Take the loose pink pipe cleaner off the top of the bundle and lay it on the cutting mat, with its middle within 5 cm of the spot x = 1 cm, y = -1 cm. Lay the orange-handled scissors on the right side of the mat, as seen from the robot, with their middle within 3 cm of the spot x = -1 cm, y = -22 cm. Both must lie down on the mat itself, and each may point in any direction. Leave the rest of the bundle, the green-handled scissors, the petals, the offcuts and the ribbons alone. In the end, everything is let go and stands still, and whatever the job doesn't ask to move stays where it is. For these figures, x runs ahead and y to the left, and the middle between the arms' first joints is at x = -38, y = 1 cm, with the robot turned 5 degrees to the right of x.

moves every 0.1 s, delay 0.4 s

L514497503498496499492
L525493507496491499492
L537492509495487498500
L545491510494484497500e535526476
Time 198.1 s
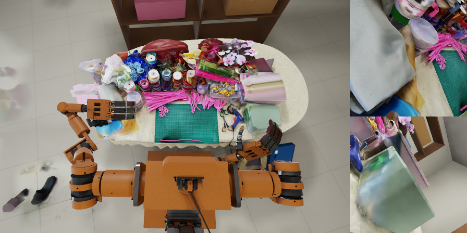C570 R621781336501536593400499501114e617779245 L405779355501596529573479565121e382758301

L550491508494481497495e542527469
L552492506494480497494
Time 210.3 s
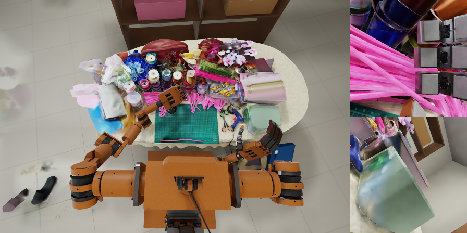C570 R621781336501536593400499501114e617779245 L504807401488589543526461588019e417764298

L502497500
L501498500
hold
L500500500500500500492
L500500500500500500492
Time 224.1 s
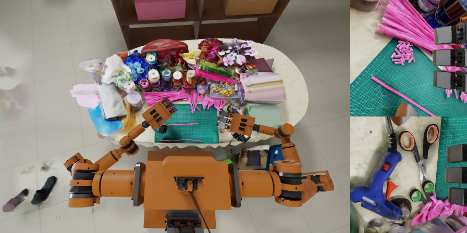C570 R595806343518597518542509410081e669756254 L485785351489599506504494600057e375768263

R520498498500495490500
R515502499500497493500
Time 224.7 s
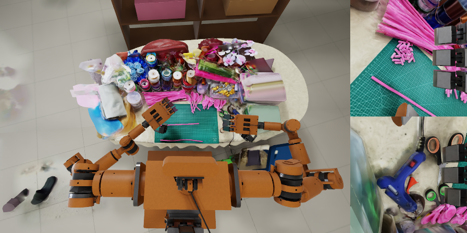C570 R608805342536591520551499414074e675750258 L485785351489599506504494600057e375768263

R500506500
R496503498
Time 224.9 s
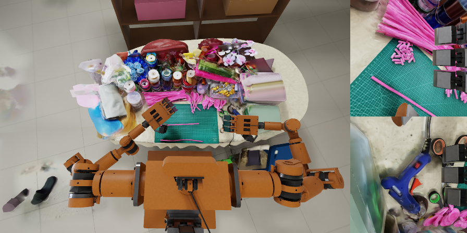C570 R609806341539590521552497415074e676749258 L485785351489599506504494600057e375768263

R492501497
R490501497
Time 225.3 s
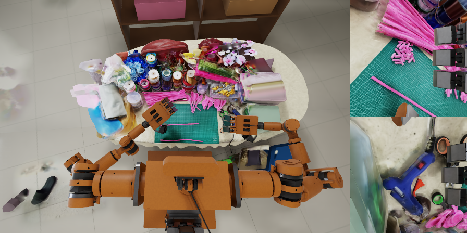C570 R610808342539589521552497415074e675750259 L485785351489599506504494600057e375768263

R493501498
R494501498
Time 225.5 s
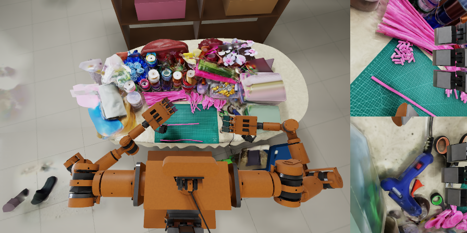C570 R608808342539589521552497415074e675750258 L485785351489599506504494600057e375768263

R495500498
R497500498
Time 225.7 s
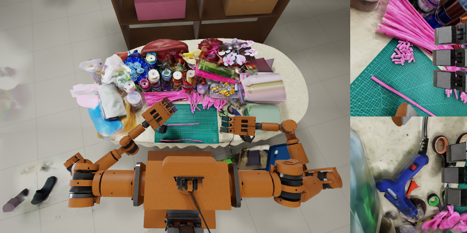C570 R606808341539589521552497415074e674751258 L485785351489599506504494600057e375768263

R498501499
R499496500
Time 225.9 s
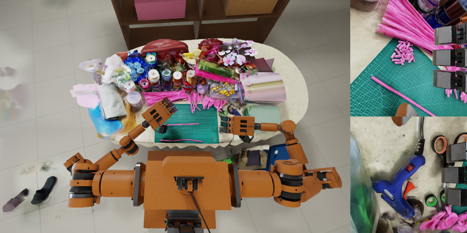C570 R604808341539589521552497415074e674751258 L485785351489599506504494600057e375768263

R500490500
R495490503500502504500
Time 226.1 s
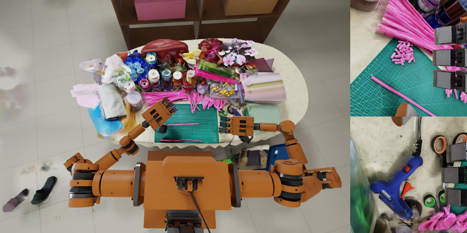C570 R604808341539589521552497415074e674751258 L485785351489599506504494600057e375768263

R489493505501505508500
R485498506501507512500
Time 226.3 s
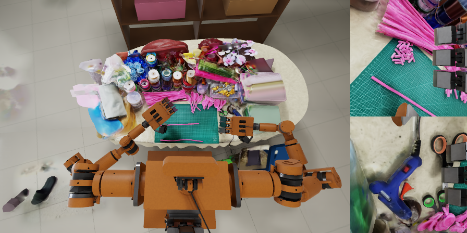C570 R603808340539590520552497415074e674751258 L485785351489599506504494600057e375768263

R483503507500508514500
R482506505500508514500
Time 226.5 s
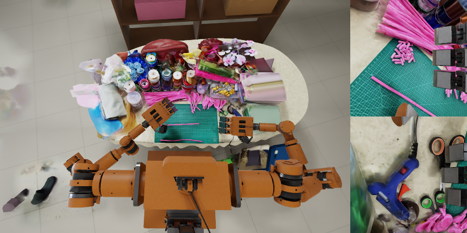C570 R602806340538590520552497415074e674751257 L485785351489599506504494600057e375768263

R484506504500507512500
R491504502499504506500
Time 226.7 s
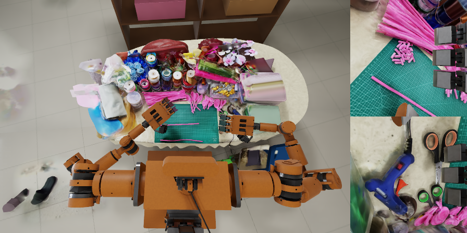C570 R600805341533592520549501413074e673752256 L485785351489599506504494600057e375768263

R497501501
hold
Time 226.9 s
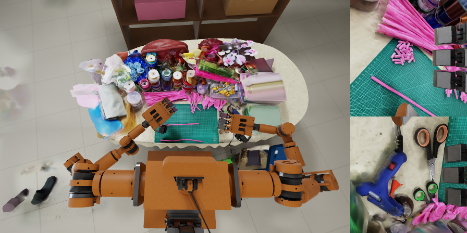C570 R596806343525595519543506410074e671755254 L485785351489599506504494600057e375768263

hold
hold
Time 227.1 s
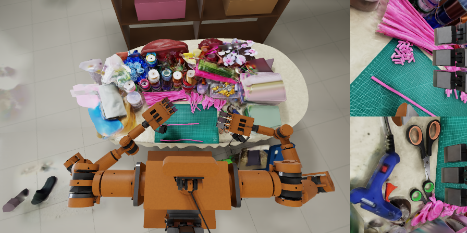C570 R594807343518597518539509408074e668757252 L485785351489599506504494600057e375768263

R500501502500494500493
R501503504500488500493
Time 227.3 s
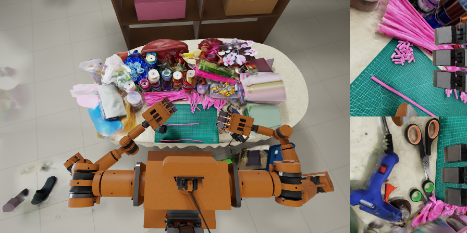C570 R593807344518597517538509408074e668757253 L485785351489599506504494600057e375768263

R500506506501487500500
R499510505501488500500
R499511503500494500500
R499510501
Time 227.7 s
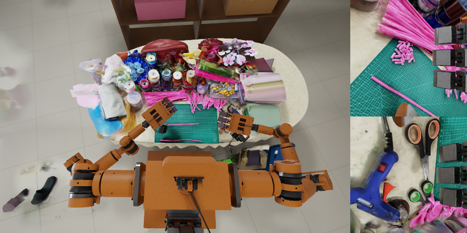C570 R593807344517597518543509410066e667758256 L485785351489599506504494600057e375768263

R500508500
R500506500
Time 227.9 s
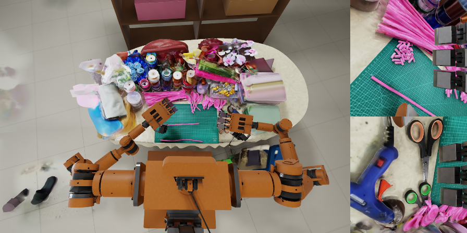C570 R594809345515597520551509415066e665759262 L485785351489599506504494600057e375768263

R500504497499498499494
R500503495498496497494
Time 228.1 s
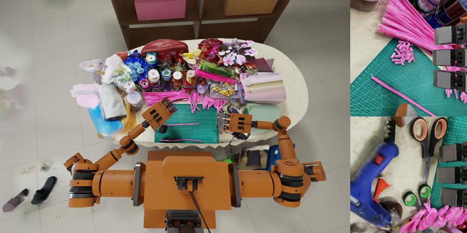C570 R593812346514597520554510416066e664760266 L485785351489599506504494600057e375768263

R501504494497495495495
R501503493497495495493
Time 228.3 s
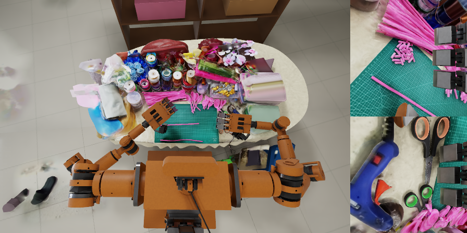C570 R593813346514597520554510416066e663760266 L485785351489599506504494600057e375768263

R500502494498495495495
R500503495498496496493
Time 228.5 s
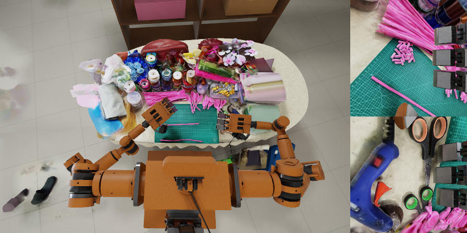C570 R593813346515597520555509417060e663760267 L485785351489599506504494600057e375768263

R501502497499498498495
R501504496499499498494
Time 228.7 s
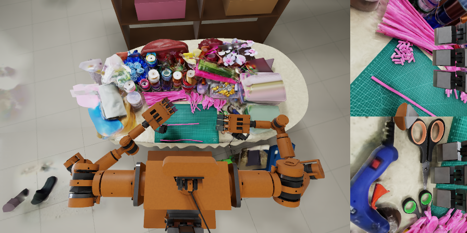C570 R593814344518597519559505420053e663760269 L485785351489599506504494600057e375768263

hold
hold
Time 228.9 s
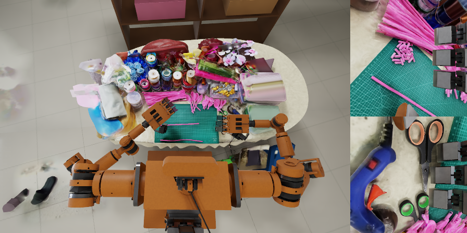C570 R593814343519596518561502421047e663760270 L485785351489599506504494600057e375768263

hold
hold
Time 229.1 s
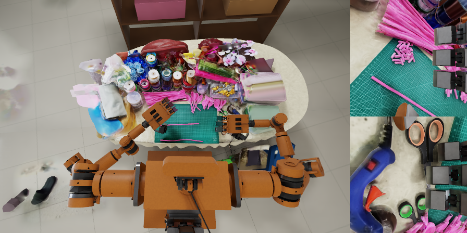C570 R593814343520596518562502422040e663760270 L485785351489599506504494600057e375768263

hold
hold
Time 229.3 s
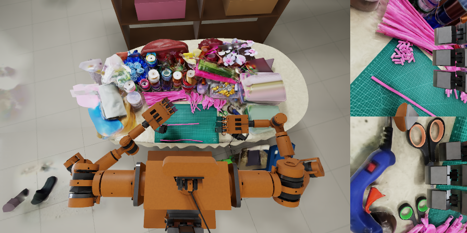C570 R593814343521596518562501422040e663759270 L485785351489599506504494600057e375768263

hold
R501498498
R501496497
R501492496
R500488497
R500485499
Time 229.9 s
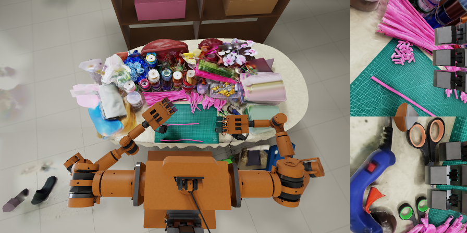C570 R593814342521596518562501422040e664759270 L485785351489599506504494600057e375768263

R500483500
R500489500
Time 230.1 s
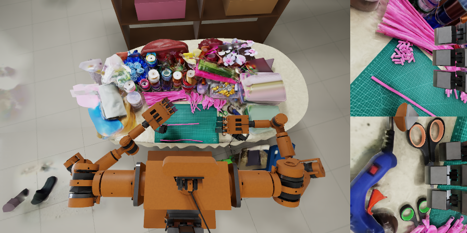C570 R593814341521596517562500422041e664759269 L485785351489599506504494600057e375768263

R500497501
hold
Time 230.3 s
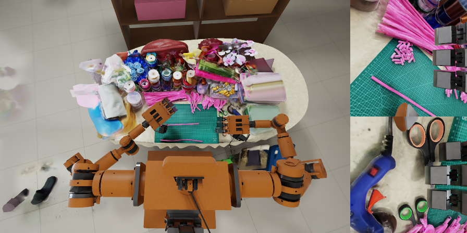C570 R593811340521596517562500422041e665758268 L485785351489599506504494600057e375768263

hold
R485498502
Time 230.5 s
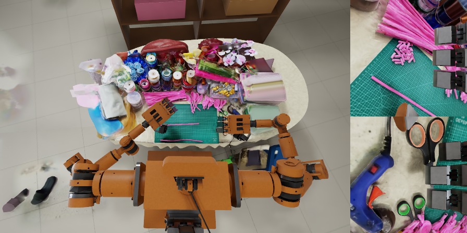C570 R593808340521596517562500422041e666757268 L485785351489599506504494600057e375768263

R471497503
R459498504
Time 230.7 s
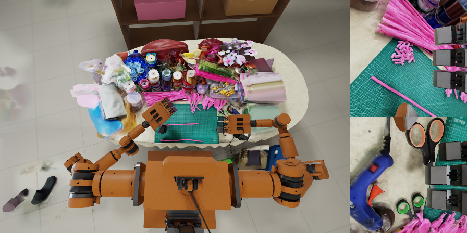C570 R593808340521596517562500422041e666757268 L485785351489599506504494600057e375768263

R454500506500499501500
R458502505
R464504504
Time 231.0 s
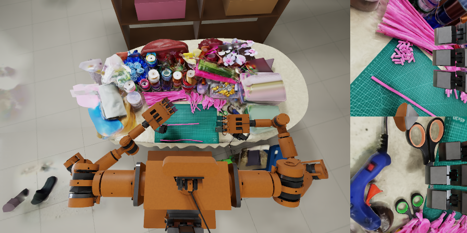C570 R590807341522596517562500421041e665758269 L485785351489599506504494600057e375768263

R474508503
R483512503
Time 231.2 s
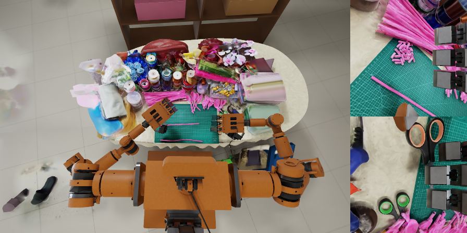C570 R579807342521596517562500422041e661761271 L485785351489599506504494600057e375768263

R491510501
R498508501
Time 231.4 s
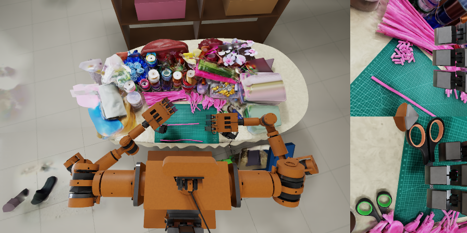C570 R571808343521596517563500422041e657763274 L485785351489599506504494600057e375768263

R500505500
R500504500
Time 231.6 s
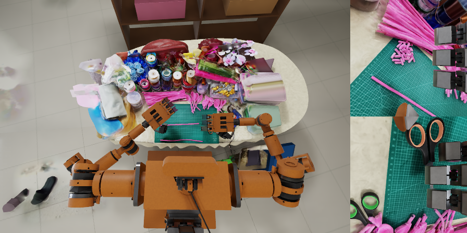C570 R568810343521596517563500422041e655764274 L485785351489599506504494600057e375768263

hold
hold
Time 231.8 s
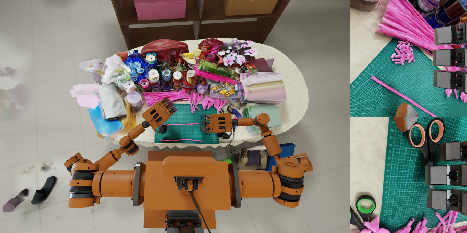C570 R567812344521596517563500422041e654765275 L485785351489599506504494600057e375768263

hold
hold
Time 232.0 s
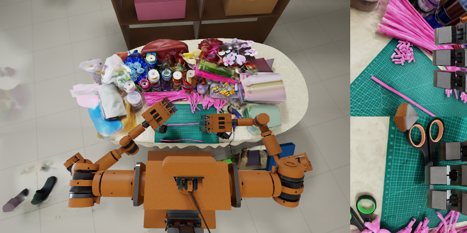C570 R567813344521596517562500422041e654765275 L485785351489599506504494600057e375768263

R500499500499500500513
R499499499499501499513
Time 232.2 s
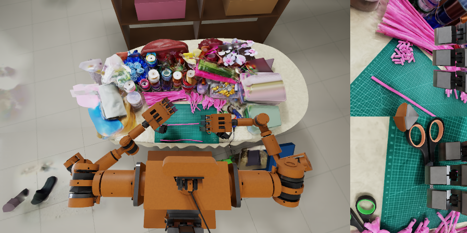C570 R567813344521596517562500422041e653765275 L485785351489599506504494600057e375768263

R501499498500501499513
R503499498500500500508
R501496498
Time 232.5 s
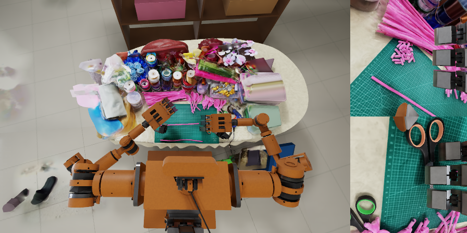C570 R567813344521596517563500422045e653765275 L485785351489599506504494600057e375768263

R500494499
R501488500
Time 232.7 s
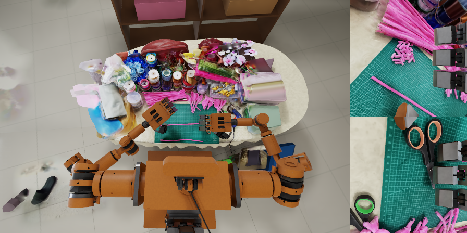C570 R566812344521596517562500422057e653765275 L485785351489599506504494600057e375768263

R501481500
R504474500
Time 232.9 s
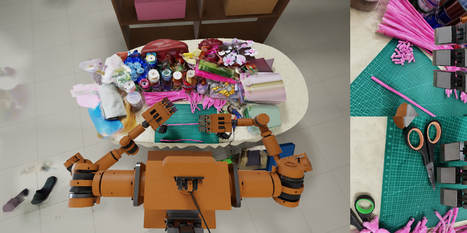C570 R566812343520596517562500422061e654765274 L485785351489599506504494600057e375768263

R507469500
R517464496501500499507
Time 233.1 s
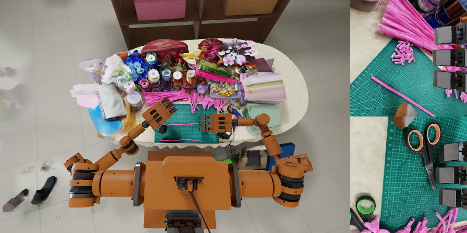C570 R566811343521597516562500422062e654765274 L485785351489599506504494600057e375768263

R527460492501500499507
R536466490
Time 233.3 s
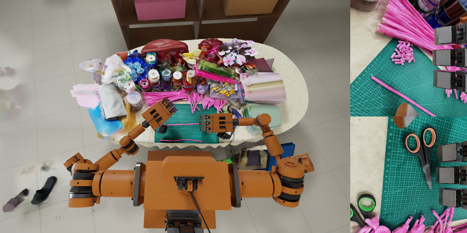C570 R567805342521597516563499422062e656763274 L485785351489599506504494600057e375768263

R542471487
R526485491
